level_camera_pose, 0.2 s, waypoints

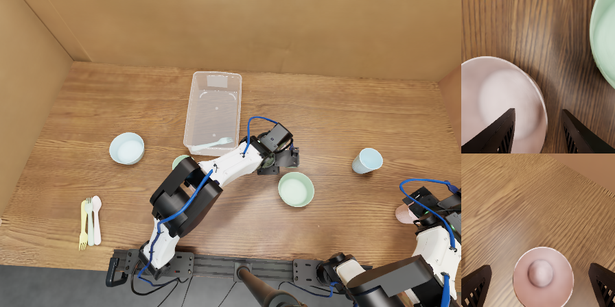R 595 731 137, 55 72 43, 61 0 -79, 93. L 153 810 302, 34 91 22, 1 23 -97, 42. Camera 862, 1 92 38, 100 -1 0
R649683284555572543561500421093 L538702326534591522501523403042

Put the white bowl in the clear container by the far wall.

R649683284554572542561501421093 L536707324532593519502520402042
